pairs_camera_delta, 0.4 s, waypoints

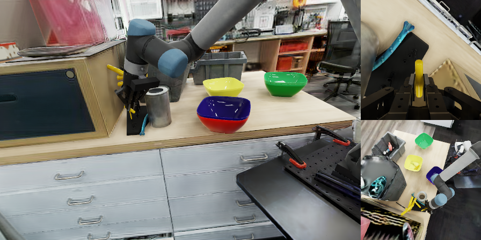R -193 -57 688, -30 71 64, -74 26 -63, 10. Camera 397, -8 -87 -48

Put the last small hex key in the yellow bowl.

position x=-4 y=-132 z=-67 rotation rx=+1.0 ry=-1.0 rz=-6.9 grip=-10
